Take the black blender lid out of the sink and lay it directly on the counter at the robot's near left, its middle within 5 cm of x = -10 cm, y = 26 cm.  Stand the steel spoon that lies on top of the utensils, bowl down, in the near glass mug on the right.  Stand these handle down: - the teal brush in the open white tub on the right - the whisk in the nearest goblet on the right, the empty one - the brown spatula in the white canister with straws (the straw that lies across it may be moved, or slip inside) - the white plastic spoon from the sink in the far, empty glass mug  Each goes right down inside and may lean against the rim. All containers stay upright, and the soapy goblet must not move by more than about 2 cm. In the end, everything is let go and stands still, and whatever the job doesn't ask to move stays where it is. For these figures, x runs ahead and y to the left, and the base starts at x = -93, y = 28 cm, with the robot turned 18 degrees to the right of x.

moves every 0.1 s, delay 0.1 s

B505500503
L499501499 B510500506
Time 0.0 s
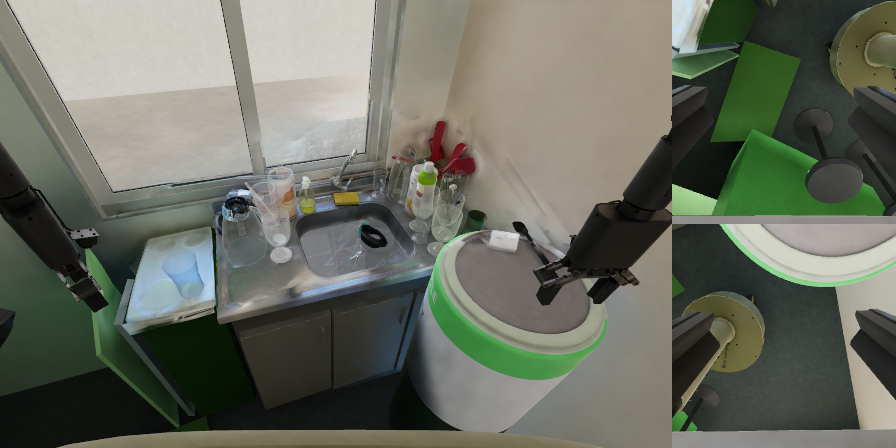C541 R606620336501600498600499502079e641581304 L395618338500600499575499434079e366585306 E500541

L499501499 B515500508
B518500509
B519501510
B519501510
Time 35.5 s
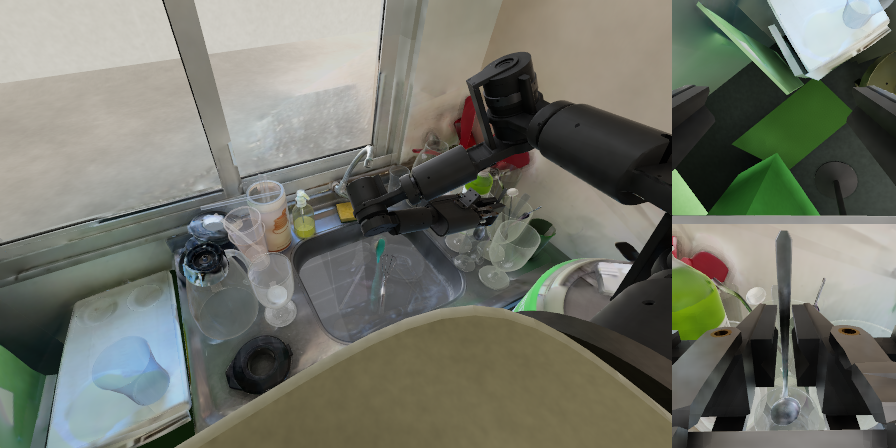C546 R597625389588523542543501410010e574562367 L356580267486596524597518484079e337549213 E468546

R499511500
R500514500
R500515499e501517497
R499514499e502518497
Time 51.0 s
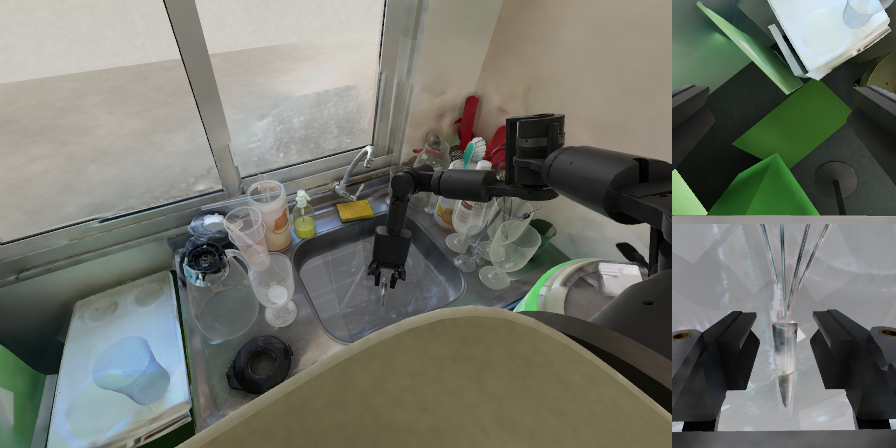C546 R538703384497598483598500481027e589584361 L356580267486596524597518484079e337549213 E468546

R500500500500500500485
R500500500500500500491
R500500500500500500491
R500500500500500500491
R500477498
R501454496500501499490
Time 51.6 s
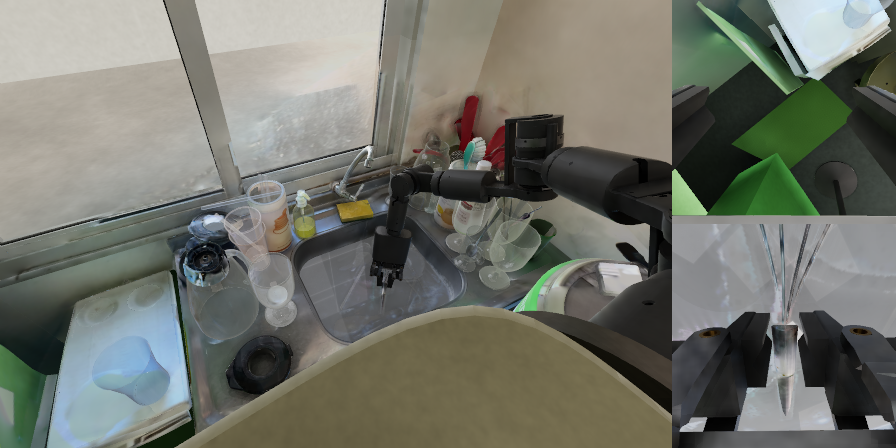C546 R538702383497598483598499481016e590583361 L356580267486596524597518484079e337549213 E468546

R504448489502505495490
R506451479503509492490
R506452475503509491490
R507453474504510490490
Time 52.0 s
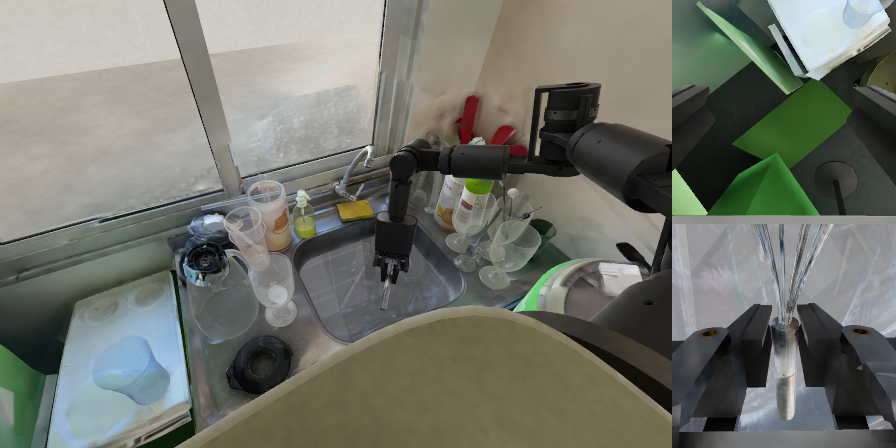C546 R539682376503599485595492470016e596571364 L356580267486596524597518484079e337549213 E468546

R506453472504510490490
R507453473504509491490
R509454476505509490490
R512456479506510490490
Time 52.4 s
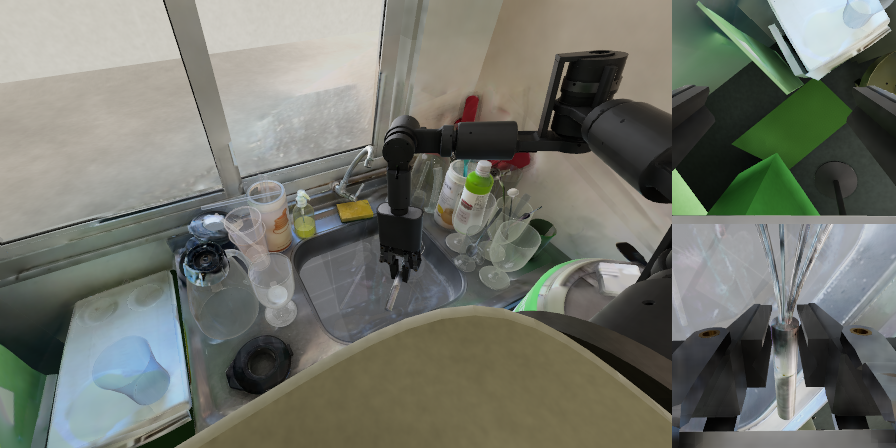C546 R542662365516598489587481454016e596561366 L356580267486596524597518484079e337549213 E468546

R518459485507509489490
R523462491507509489490
R528465498507509488490
R534467503508508487490
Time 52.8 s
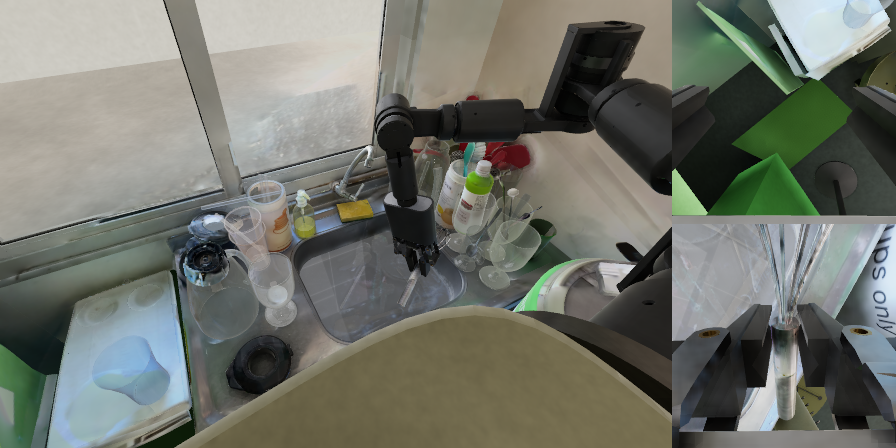C546 R551645359531595495575473439016e593553367 L356580267486596524597518484079e337549213 E468546

R539470508509508487490
R542472512510508487490
R543473513511508487490
R543473514511508487490
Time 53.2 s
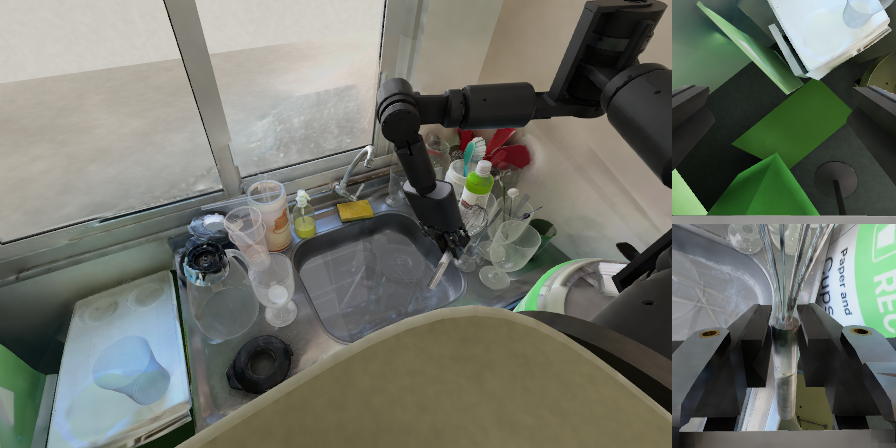C546 R568633362549587503560469427016e594546366 L355580267486596524597518484079e337549213 E468546

R544473514511507487490
R544472513512507487490
R544472513512507488490
R544473514513506488490
